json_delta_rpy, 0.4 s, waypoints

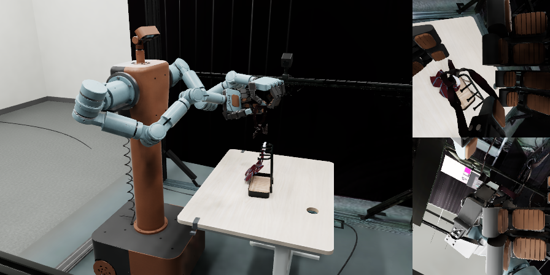R 546 65 373, 88 -41 25, -40 -91 -9, 130, tips -79 -48 122, -119 -194 101, -93 -206 97, -14 -82 62, 5 -92 54. L 614 57 375, 5 -3 -100, 99 -9 5, 4, tips -68 86 94, -66 100 99, -41 102 93, -12 82 61, 8 92 53. Camera 851 -1410 766, -32 88 -34, 94 34 0

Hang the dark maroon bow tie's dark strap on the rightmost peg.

{"right": {"position": {"x": 13.2, "y": 0.5, "z": 1.3}, "rotation": {"roll": -0.1, "pitch": 0.0, "yaw": 0.0}, "grip": 0.73, "thumb": {"thumb_x": 1.4, "thumb_y": -7.4, "thumb_z": -2.8}, "index": {"index_x": 11.2, "index_y": 18.0, "index_z": 11.1}, "middle": {"middle_x": 9.8, "middle_y": 16.8, "middle_z": 10.9}, "ring": {"ring_x": 0.0, "ring_y": 0.2, "ring_z": -0.5}, "little": {"little_x": 0.0, "little_y": 0.3, "little_z": -0.7}}, "left": {"position": {"x": 0.0, "y": 0.0, "z": 0.1}, "grip": 0.01, "thumb": {"thumb_x": -0.5, "thumb_y": -0.1, "thumb_z": 0.3}, "index": {"index_x": 0.1, "index_y": -0.2, "index_z": -0.1}, "middle": {"middle_x": -0.1, "middle_y": 0.4, "middle_z": 0.3}, "ring": {"ring_x": 0.0, "ring_y": -0.3, "ring_z": -0.6}, "little": {"little_x": 0.0, "little_y": 0.0, "little_z": 0.1}}}
